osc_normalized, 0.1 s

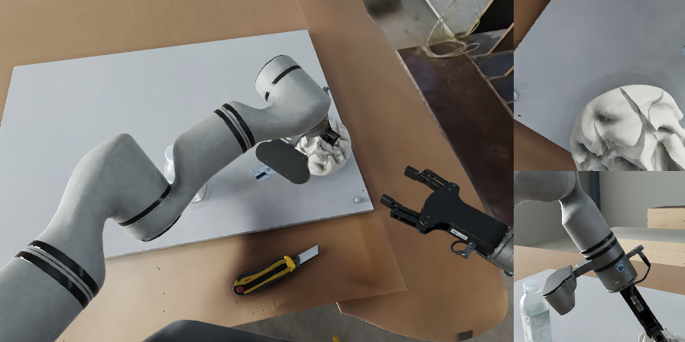R 360 -174 258, 55 79 -26, 82 -57 0, 62. L 525 -58 135, 43 -25 -87, 49 87 -1, 10. Camera 128 17 708, 44 8 -89, 17 -99 0

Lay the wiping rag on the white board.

[0.000, 0.000, 0.000, 0.000, 0.000, 0.000, -1.00, 0.000, 0.001, -0.034, 0.000, 0.000, 0.000, 1.00]
